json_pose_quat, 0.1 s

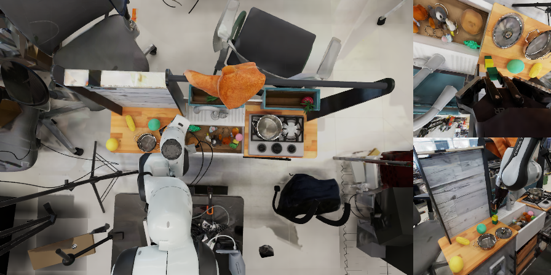R 670 97 114, 34 14 -93, -34 94 1, 29. Camera 567 -58 1123, 5 -1 -100, 9 -100 1
{"arm": {"position": [0.670, 0.097, 0.114], "rotation": [0.184, -0.166, 0.968, 0.039], "gripper": 0.029}}

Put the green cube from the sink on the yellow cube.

{"arm": {"position": [0.678, 0.096, 0.110], "rotation": [0.187, -0.167, 0.967, 0.034], "gripper": 0.000}}
